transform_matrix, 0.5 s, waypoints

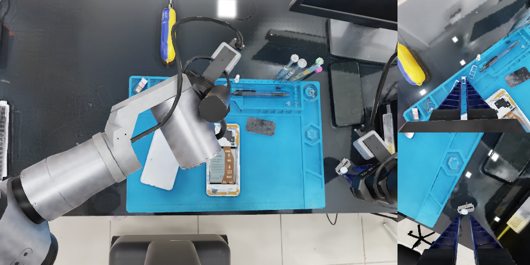R 285 -417 22, 15 10 -98, 54 -84 0, 25. L 468 -83 26, 41 -29 -87, -57 -82 0, 11. Camera 301 11 693, 10 -11 -99, 1 -99 11
right matrix: 0.828 0.540 0.150 0.285 0.531 -0.841 0.098 -0.417 0.179 -0.001 -0.984 0.022; gripper: 0.025
left matrix: 0.711 -0.570 0.412 0.468 -0.493 -0.822 -0.286 -0.083 0.501 0.000 -0.865 0.026; gripper: 0.011

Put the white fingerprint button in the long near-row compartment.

right matrix: 0.823 0.547 0.157 0.287 0.537 -0.837 0.101 -0.415 0.186 0.001 -0.983 0.010; gripper: 0.026
left matrix: 0.716 -0.568 0.406 0.467 -0.492 -0.823 -0.283 -0.083 0.494 0.003 -0.869 0.016; gripper: 0.007
